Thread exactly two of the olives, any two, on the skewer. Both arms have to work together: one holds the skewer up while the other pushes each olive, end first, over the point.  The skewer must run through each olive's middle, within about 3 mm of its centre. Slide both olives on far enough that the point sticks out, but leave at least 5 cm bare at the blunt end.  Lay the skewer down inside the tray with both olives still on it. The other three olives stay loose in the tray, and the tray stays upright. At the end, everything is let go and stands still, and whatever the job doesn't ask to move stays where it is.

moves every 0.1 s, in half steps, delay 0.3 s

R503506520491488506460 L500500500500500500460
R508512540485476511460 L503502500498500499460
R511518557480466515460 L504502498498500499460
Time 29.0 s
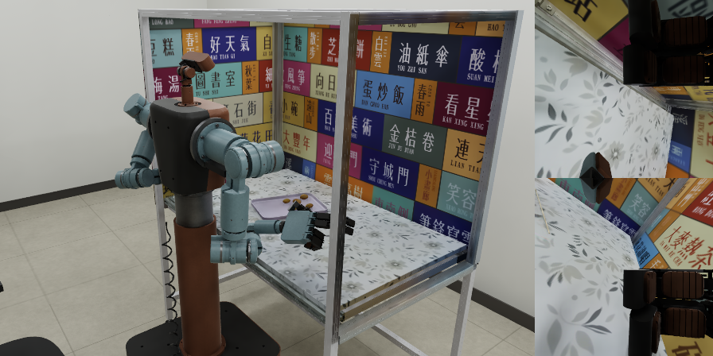C520 R548674605566559547442499582145e483672564 L443675785524595519516477596147e379654677

R513522568473456517460e508496461 L503502500500500500460e518494496
R513522571473454517472e515494459 L503502500500500500472e521494495
R514524569472458519481 L500504500499500502480
R513524571472456519500
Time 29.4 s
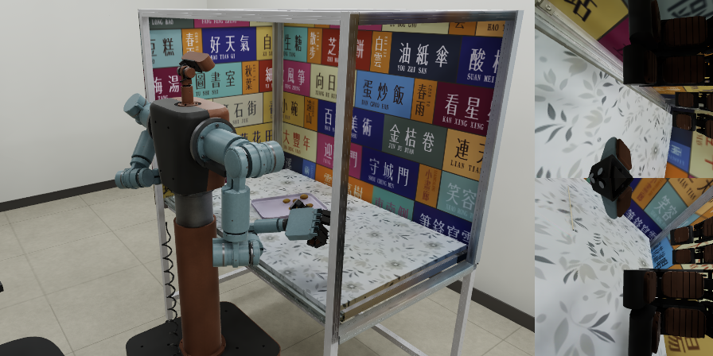C520 R550678617544574551422503563058e485672559 L443674784525595520516476596060e379654677

R513522571473456520500
R516520570473456520500
R516520573474456519500
R516520573474456519500
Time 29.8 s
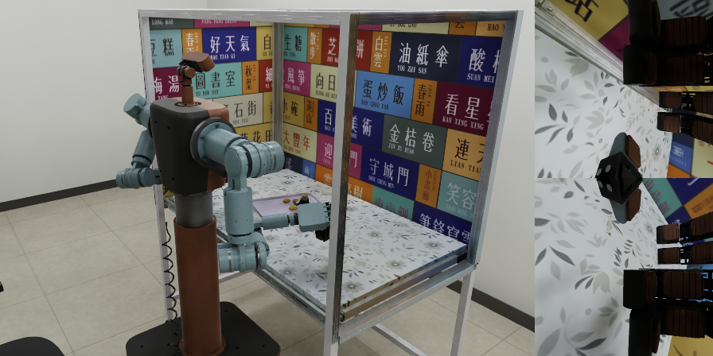C520 R552684633515590541406501533038e492670552 L443675784524595519516477596039e380653676

R516520573473456520500 Le511496498
R516518573473456520500 Le511496498
R516516573475458521500
R518516574474458519500
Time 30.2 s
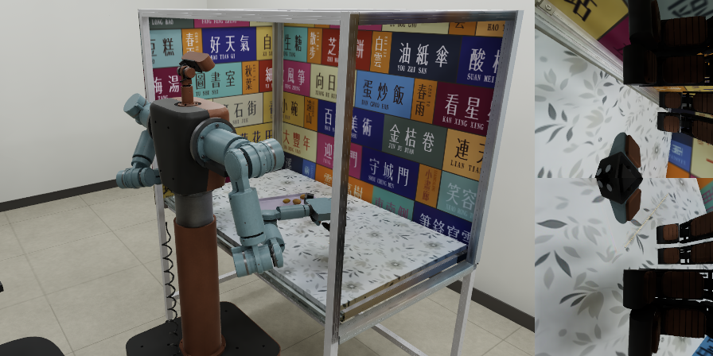C520 R553690649488597519401488499038e504668553 L443675784525595519517477596039e381653676

R518516577474458519500
R520516576473458520500
R518514577475458521500
R518506557482470514500
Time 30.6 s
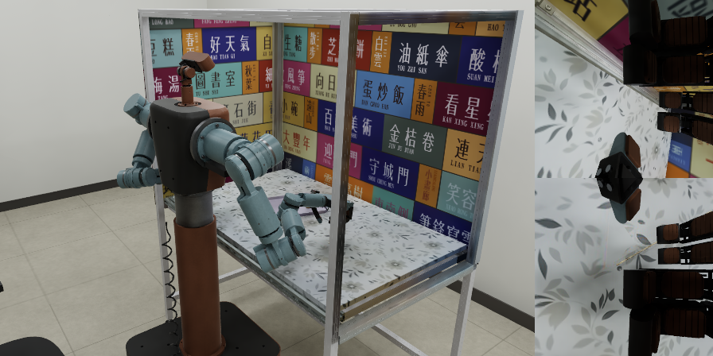C520 R556696665471595490410469470038e521663563 L443675784524595519516476596039e382653676

R516500536489482509500
R509500519494492505500
R508496506
R504498501
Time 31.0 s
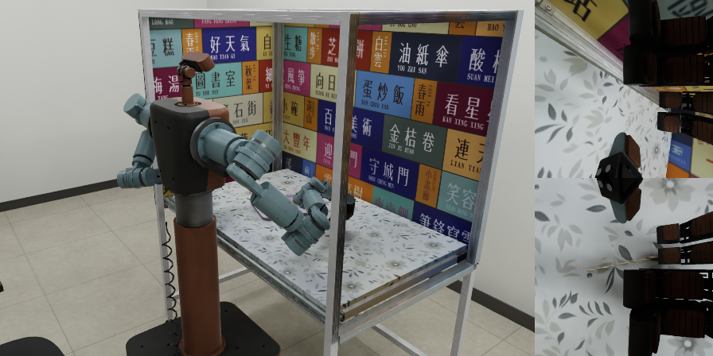C520 R558700676466588466424453455039e536653575 L443675784524595519516477596039e382653676

R504498501
R504498501
R504498501
hold
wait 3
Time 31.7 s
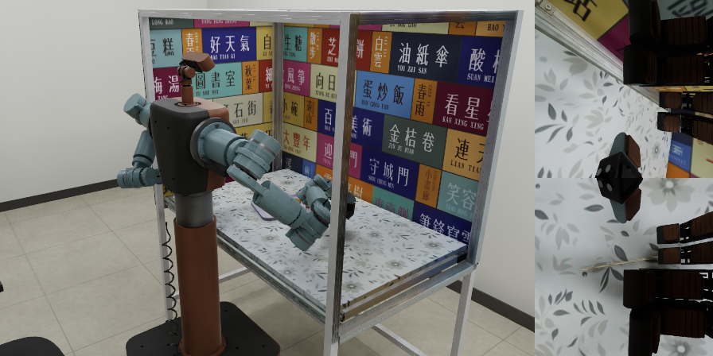C520 R559699677466587465424453455039e538651577 L443675784524595519516477596039e382653676

hold
R501502498
R502504497
R502504497
R501504498
R501504498
R502504497
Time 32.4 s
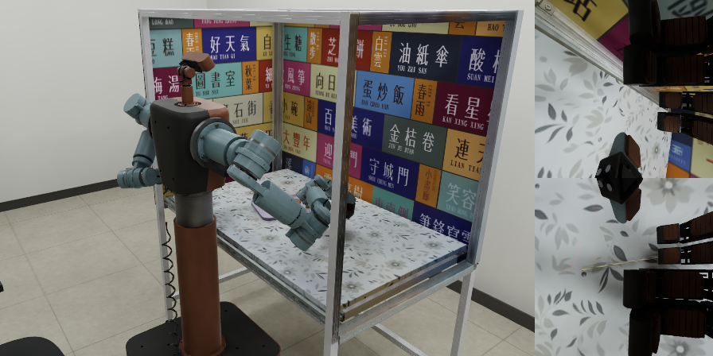C520 R559700677466587466425453454039e538651577 L443675784524595519516477596039e382653676

R504504498
R501504498
R501504498
R501504498
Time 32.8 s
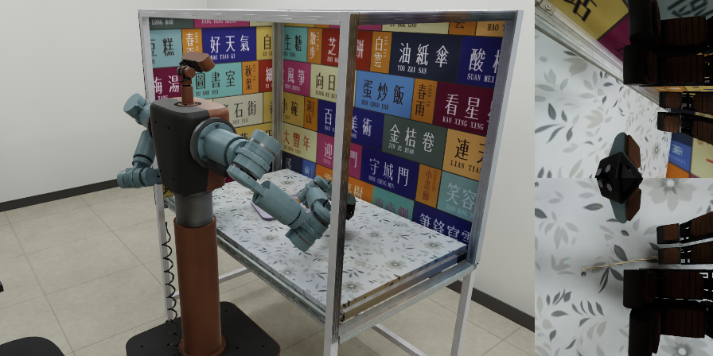C520 R559701677466587466425452454039e538651577 L443675784524595519516477596039e382653676

R501504498
R501506498
R501506498
R501504498
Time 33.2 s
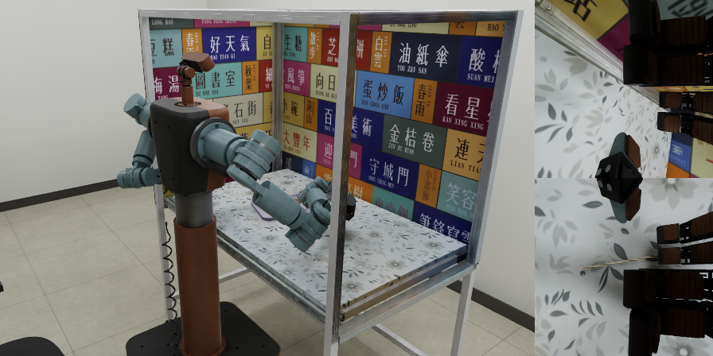C520 R559701677466587465425452454039e538651576 L443675784524595519516477596039e382653676

R500504500
R500506500
R501504498
R501504498
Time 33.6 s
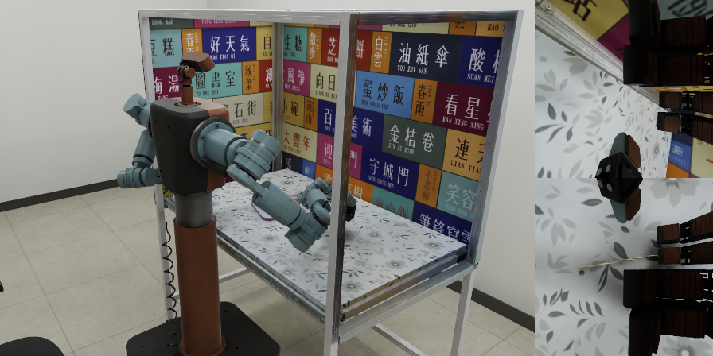C520 R559702676466587465425452455039e537652576 L443675784524595519516477596039e382653676

R500504500
R500504500
R500506500
R500506500
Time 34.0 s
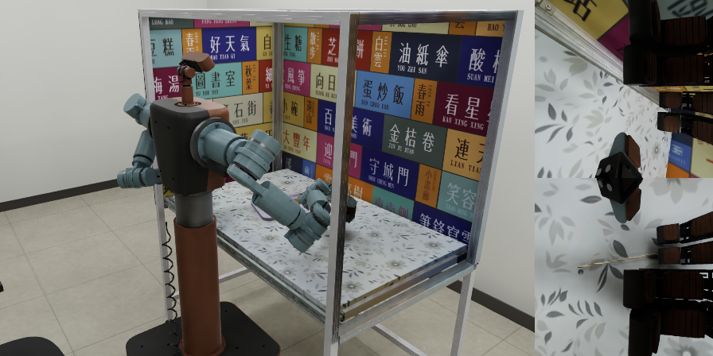C520 R560703676466587465425452455039e537652576 L443675784524595519516477596039e382653676

R500504500
R498504499
R498504499
R500506500
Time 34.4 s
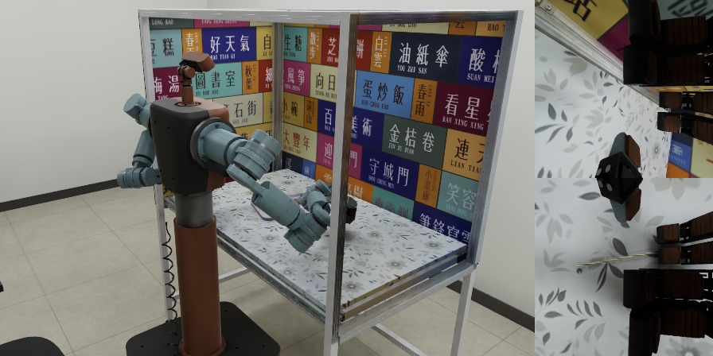C520 R560704676466587465424452455039e537652576 L443675784524595519516477596039e382653676

R500506500
R500504500
R500504500
R500506500
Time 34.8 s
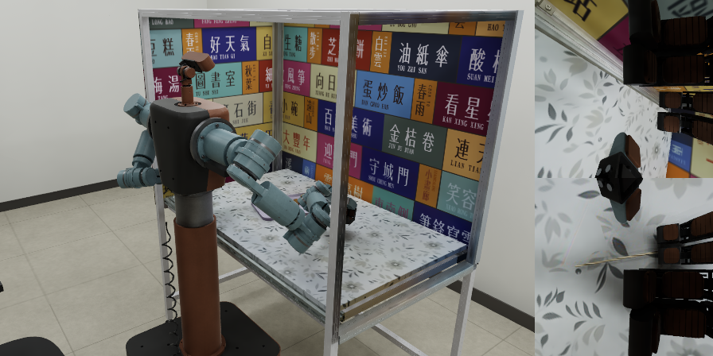C520 R560705676466587465424452455039e536653576 L443675784524595519516477596039e382653676

R500504500
R500500500
hold
hold
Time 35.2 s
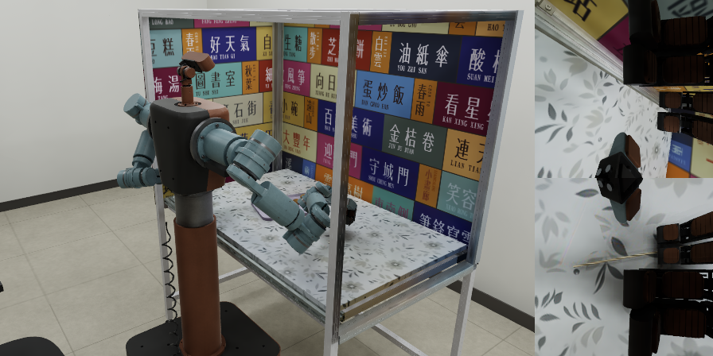C520 R560706676466587466424453455038e536653576 L443675784524595519516477596039e382653676

hold
R500502500
hold
R496502495
R495502489
R493502483500506500500
R491500479500514500500
R487502476500514500500
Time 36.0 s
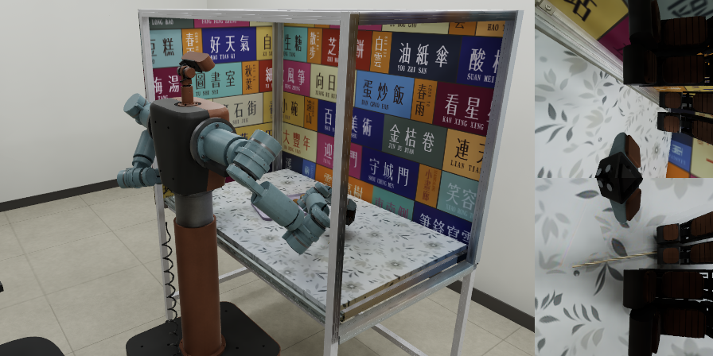C520 R559706676465588466425453454038e535654575 L443675784524595519516477596039e382653676

R486502475500510500500
R486502475500510500500
R487504476500512500500
R488504482500508500500
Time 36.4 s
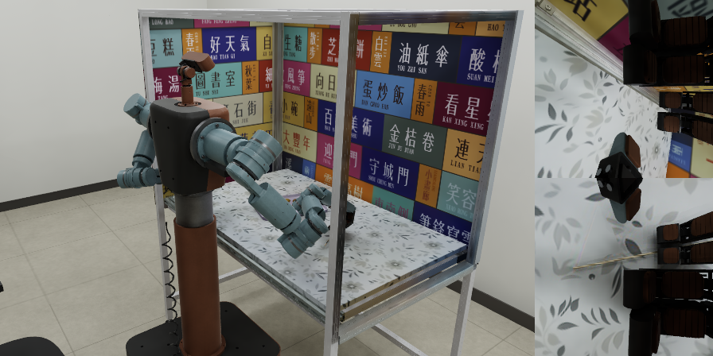C520 R557706671462588470420453462038e532657572 L443675784524595519516477596039e382653676

R487502481500508500500
R485502477500512500500
R485502477500510500500
R485502477499510502500
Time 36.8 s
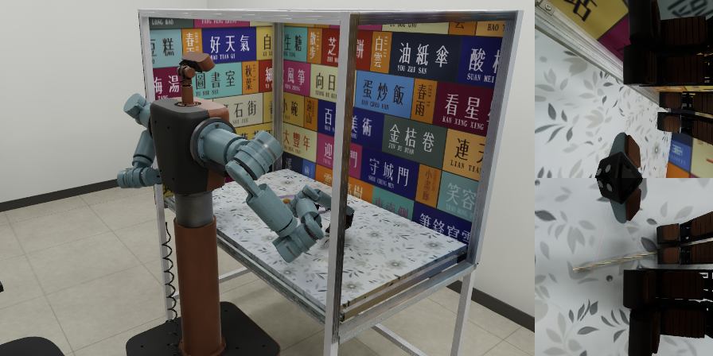C520 R554706666460588473418453469038e529659568 L443675784524595519516477596039e382653676

R487502481499510502500
R487502481500508500500
R484502478500510500500
R482502477500512500500
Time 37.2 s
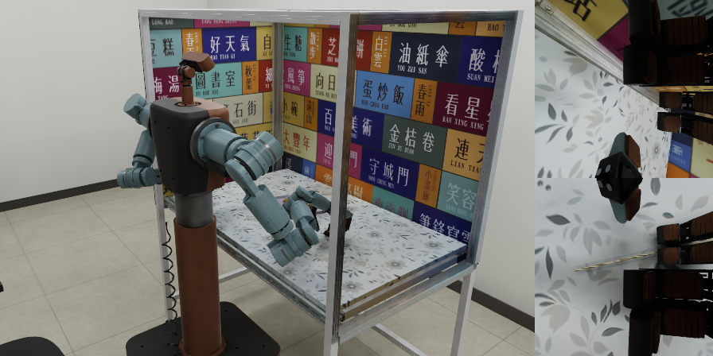C520 R551706661458588477415453476038e525662566 L443675784524595519516477596039e382653676

R484504478500510500500
R486504482500508500500
R484502481500508500500
R481502479499510502500
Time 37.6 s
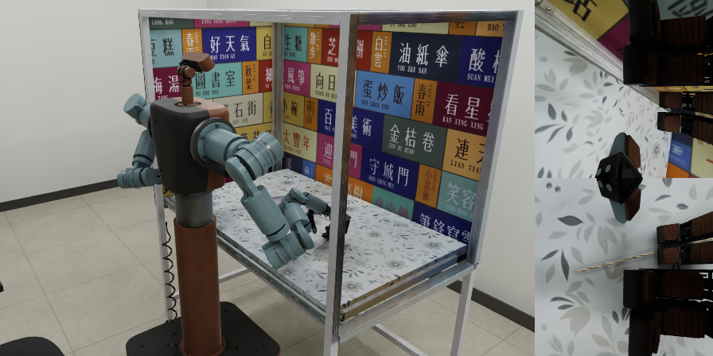C520 R548706656456588481413453483038e521664563 L443675784524595519516477596039e382653676

R481502479499512502500
R482502480500510500500
R483502483500508500500
R483502483500506500500
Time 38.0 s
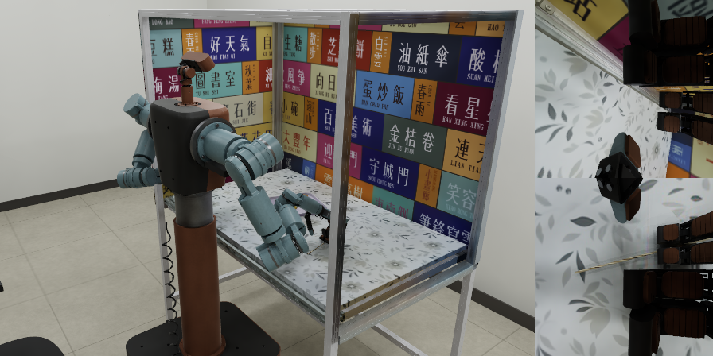C520 R545706652454588484412453490038e518665561 L443675784524595519516477596039e382653676

R482502480500504500500
R481502479500504500500
R480502480499504502500
R486502482
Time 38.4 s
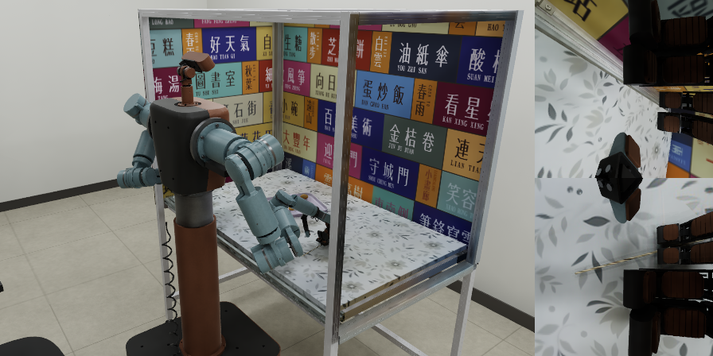C520 R541706648454588487412453494038e514667560 L443675784524595519516477596039e382653676

R486502482
R482502480
R481502479
R481502479
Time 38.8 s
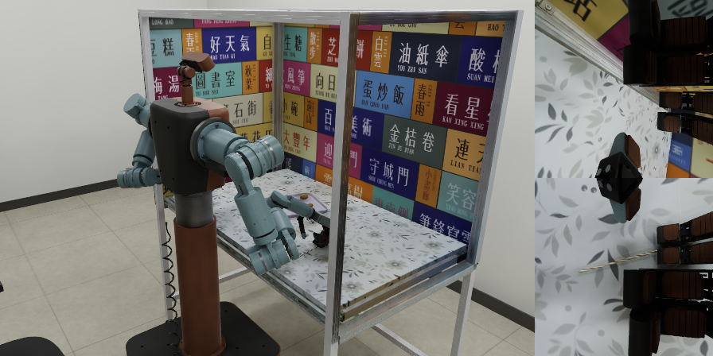C520 R538706644453587488412452496038e511667556 L443675784524595519516477596039e382653676

R483502483
R486502482
R482500480
R481500479
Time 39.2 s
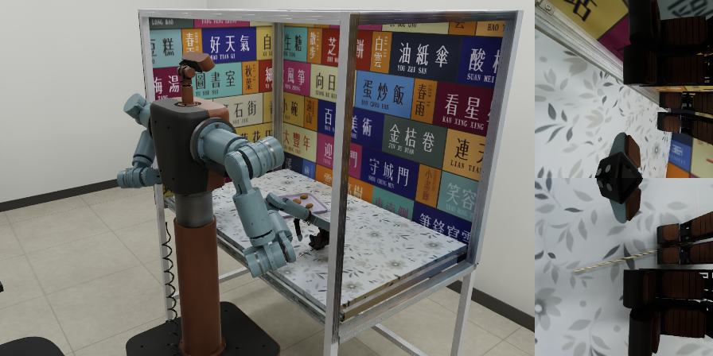C520 R534706640453587488412452496038e508667552 L443675784524595519516477596039e382653676

R481504479
R484504481
R484502481
R482502480
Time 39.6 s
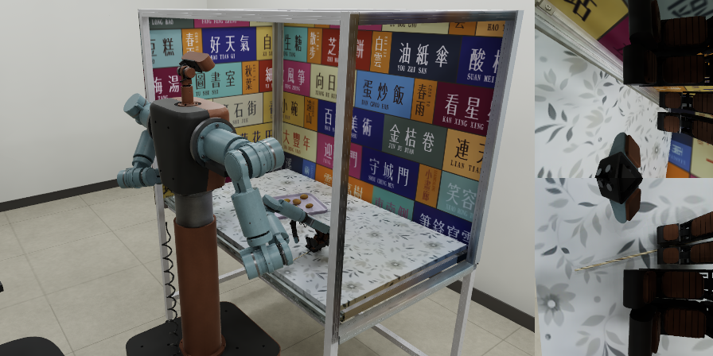C520 R530706636453587488412452496038e506667548 L443675784524595519516477596039e382653676

R482502480
R481502479
R483502483
R483504483
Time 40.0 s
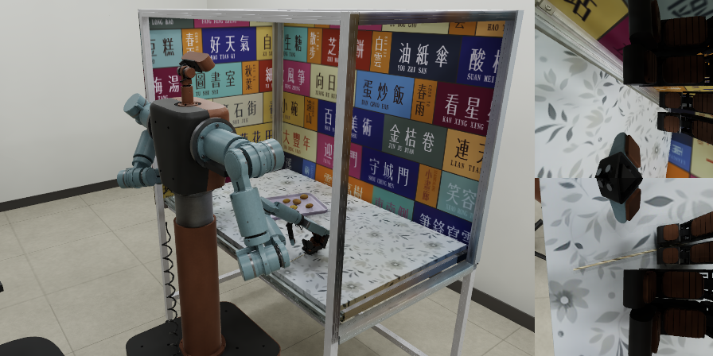C520 R526706632453587488412452496038e503666544 L443675784524595519516477596039e382653676

R482502480
R482502477498502499500
R481502479
R483502483
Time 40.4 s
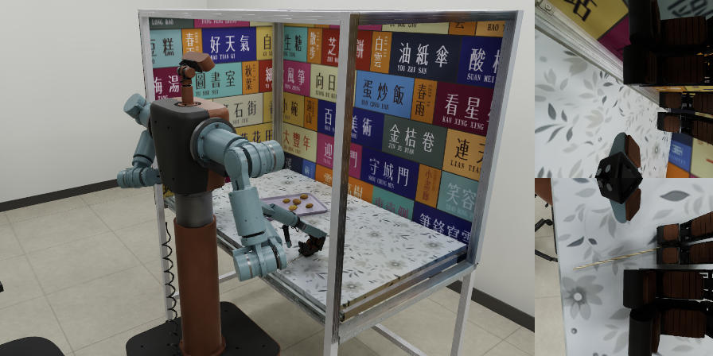C520 R523706628453587488412452496038e501665540 L443675784524595519516477596039e382653676

R484502481
R482502480500504500500
R481502479
R480504480500504500500
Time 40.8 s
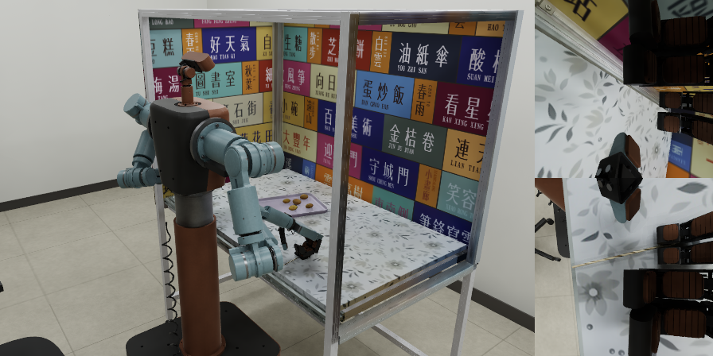C520 R519706624453588488412453497039e498663536 L443675784524595519516477596039e382653676

R484502484
R483502483499504502500
R480502480499508502500
R480500480500506500500
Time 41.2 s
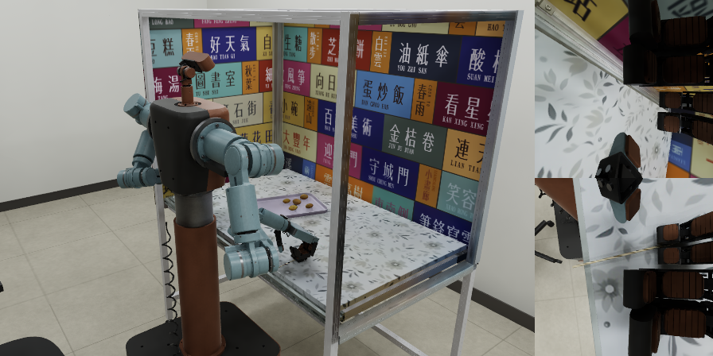C520 R516706620453588490412453500039e495662533 L443675784524595519516477596039e382653676

R480500483500504500500
R483502486500506500500
R490502490
R490502490497502500500
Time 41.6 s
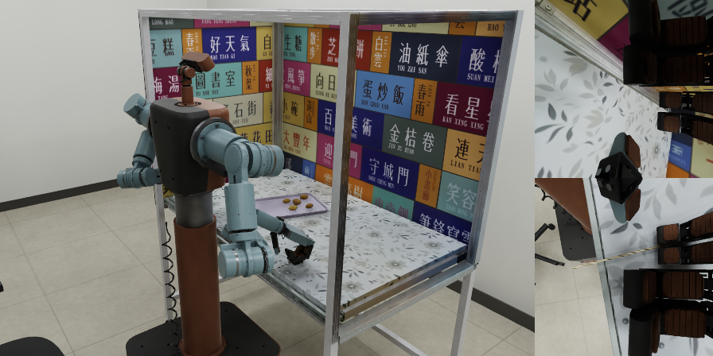C520 R512706616452588492412453505039e492661531 L443675784524595519516477596039e382653676

R488502489
R487502491500504500500
R487500491
R489500492500502500500
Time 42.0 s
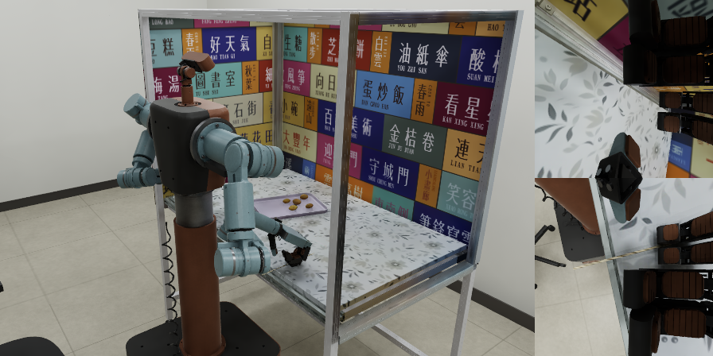C520 R510706613452588493412453508039e489660530 L443675784524595519516477596039e382653676

R491502491
R491502491500502500500
R490502493
R492502494499502502500
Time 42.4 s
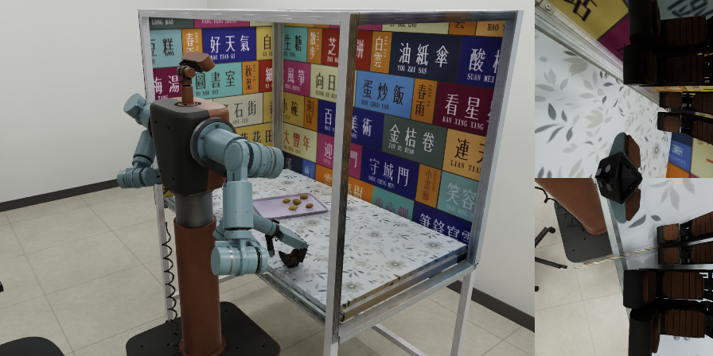C520 R507706612452588495412453509039e487660529 L443675784524595519516477596039e382653676

R494500495
R494500495
R495500497500502500500
R495502497
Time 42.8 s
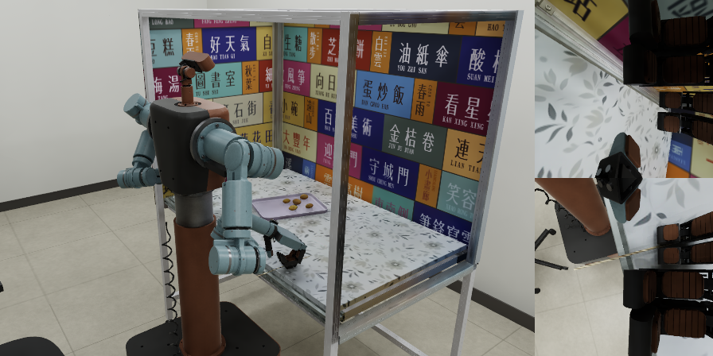C520 R506706610452587496413452511039e486659528 L443675784524595519516477596039e382653676

R495502497
R495500497
R495500497498502499500
R495500497
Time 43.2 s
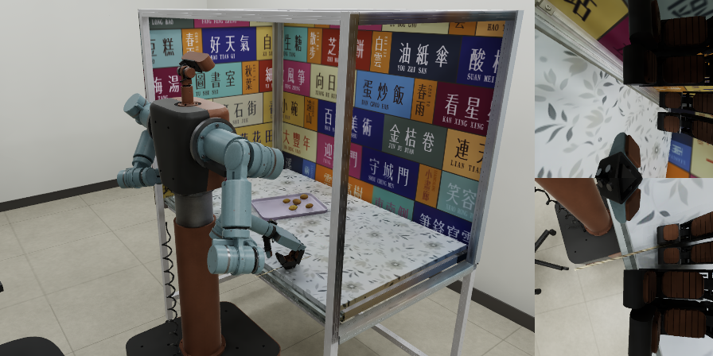C520 R505706610452588496413452512039e485659528 L443675784524595519516477596039e382653676

R495502497
R495502497
R495500497
R495500497500502500500
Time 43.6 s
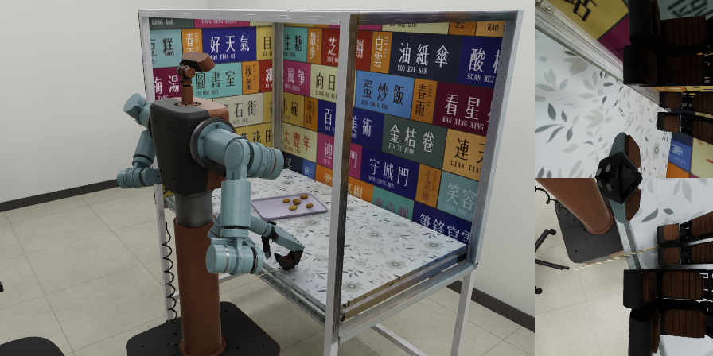C520 R504706609452588496413453513039e484659528 L443675784524595519516477596039e382653676

R497500498
R497502498
hold
hold
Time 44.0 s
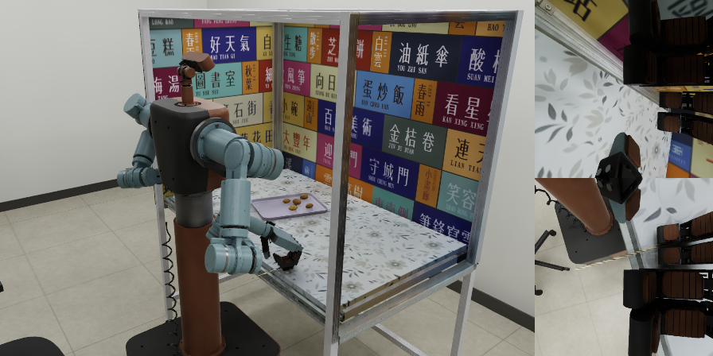C520 R504706608452588497413453514039e484659528 L443675784524595519516477596039e382653676

hold
hold
R500500500
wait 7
R498480499500500500489
R498458499500502500489
R488470486500526500500
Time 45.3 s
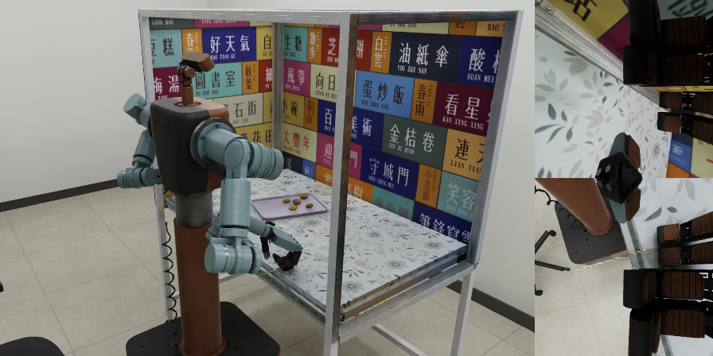C520 R504706608452588497413453514039e482659528 L443675784524595519516477596039e382653676

R477486471500550500500
R474500471500554500500
R474508474498554499500
R477512476497554500500
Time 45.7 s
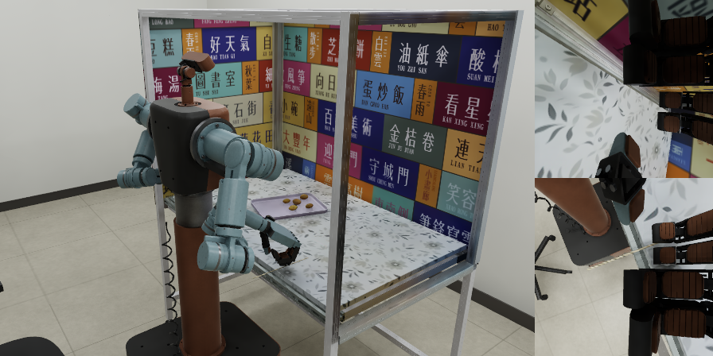C520 R501701604452588504417454531027e474660533 L443675784524595519516477596039e382653676

R480516480497554500500
R482516480497554500500
R482514480498554499500
R484520481498550499500e435480552
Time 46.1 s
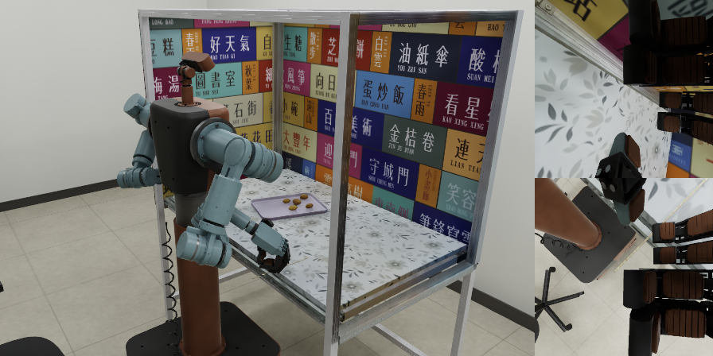C520 R497703598459589522437455564028e459661544 L443675784524595519516477596039e382653676

R484526484497544500500e435474549
R487530488498524503500
R494530498
R498524499
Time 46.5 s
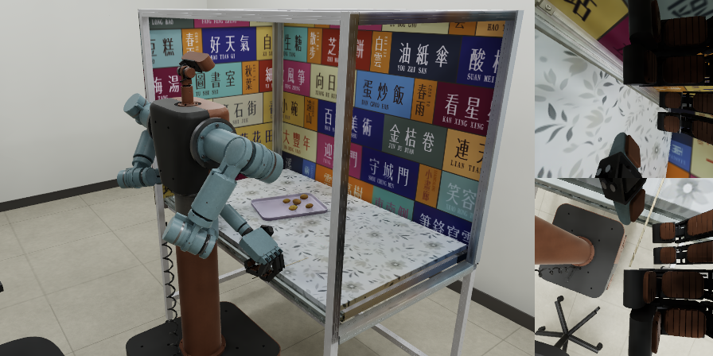C520 R494708594471589535466456583028e449659554 L443675784524595519516477596039e382653676

R500518500e487490505
R500512500e483490507
R498508499
hold
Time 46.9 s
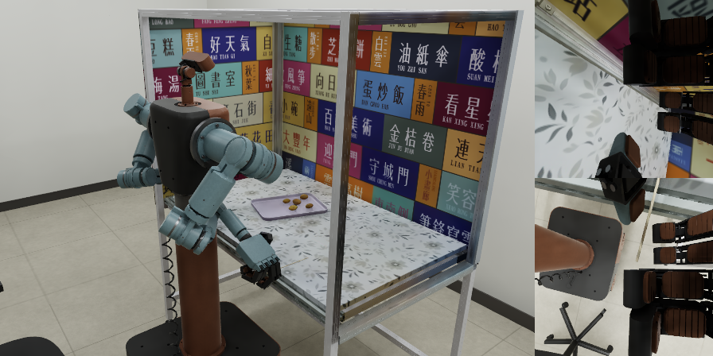C520 R493713593472589536469456584028e446658556 L443675784524595519516477596039e382653676

hold
hold
hold
R500500500500502500477
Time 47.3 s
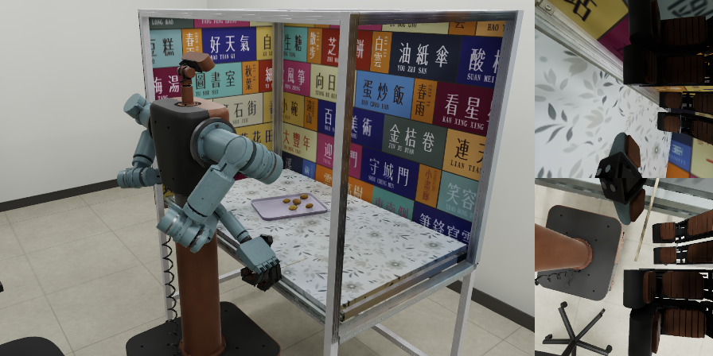C520 R493714593471589536469456584028e445657556 L443675784524595519516477596039e382653676

R500500500500500500477
hold
hold
hold
hold
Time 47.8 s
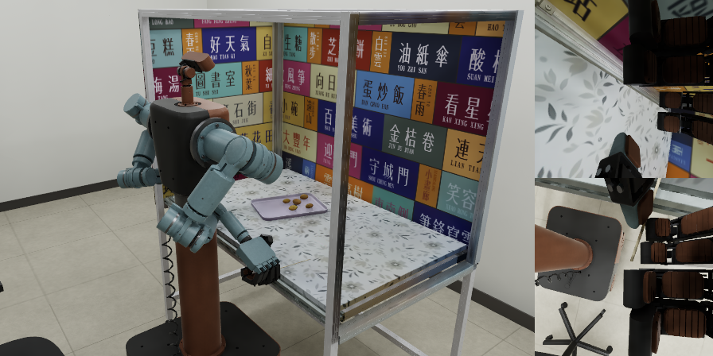C520 R493714593472589536469456584004e445657557 L443675784524595519516477596039e382653676

hold
hold
hold
hold
R500500500500502500496
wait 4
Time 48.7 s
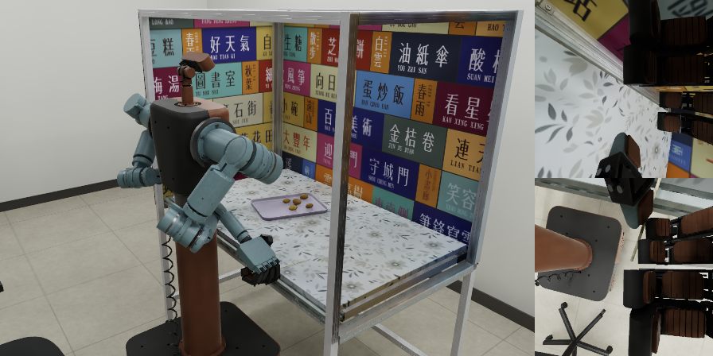C520 R493714593472589536469456584000e445657557 L443675784524595519516477596039e382653676

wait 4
L506500499e502500501
L522502496500506500500e505504506
L547504489503514500500e511510513
L566506483506518502500e514514518
L586506476506524502500e518518523
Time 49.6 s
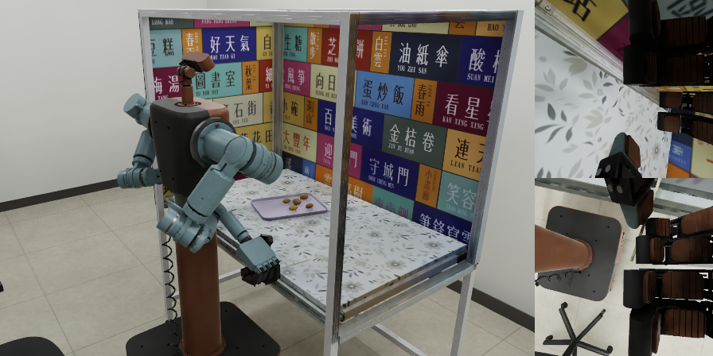C520 R493714593472589536469456584000e445657557 L445675784525595518518477596040e383654677

L602506467506530502500e523522529
L615508457508536503500e529522535
L623508445511540505500e532522541
L627510436510544507500e536520543
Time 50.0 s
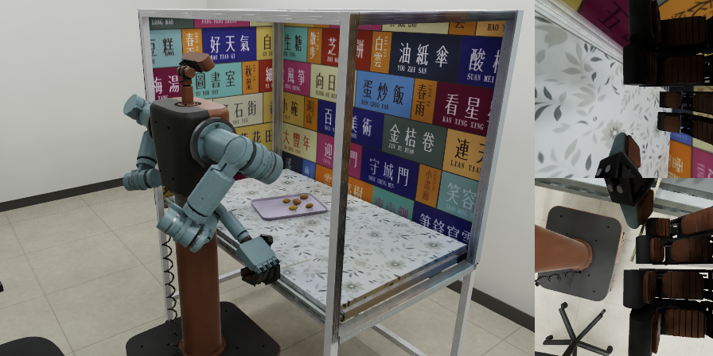C520 R493714593472589536469456584000e445657557 L463677779526595517535474590040e387657682

L628514424510548510500e539518545
L618518417512548511500e539516548
L609522410511548513500e539512548
L595526408510548517500e542508548
